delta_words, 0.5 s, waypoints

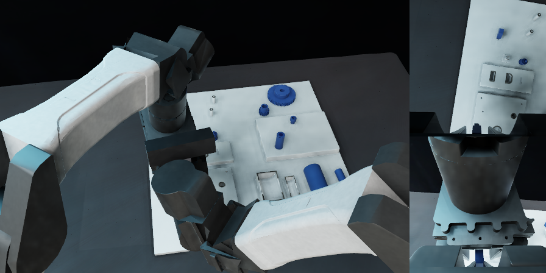R -58 605 443, -25 24 94, 97 -1 26, 9. L -62 602 464, -8 94 34, 96 -2 27, 31. Camera 708, -1 76 65, 100 2 0

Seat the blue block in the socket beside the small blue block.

R close 9 L near 1 tipaway 5 tipleft 1 close 1
